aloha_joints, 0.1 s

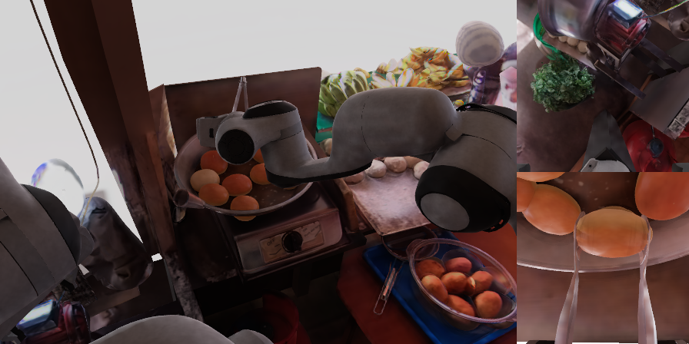R joints 51 36 -15 -85 -74 142 -29, 666 145 317, 88 -16 -45, 18 98 1, 51. L joints 32 -59 15 -153 13 95 35, 154 512 408, 0 -1 -100, 75 -66 0, 78. Camera -242 279 983, 72 -15 -67, -20 -98 0
[0.556, -1.031, 0.263, -2.676, 0.224, 1.653, 0.605, 1.00, 0.882, 0.620, -0.256, -1.491, -1.294, 2.471, -0.513, 0.66]

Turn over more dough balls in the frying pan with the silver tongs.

[0.556, -1.031, 0.263, -2.676, 0.224, 1.653, 0.605, 1.00, 0.986, 0.627, -0.343, -1.600, -1.529, 2.437, -0.233, 0.64]
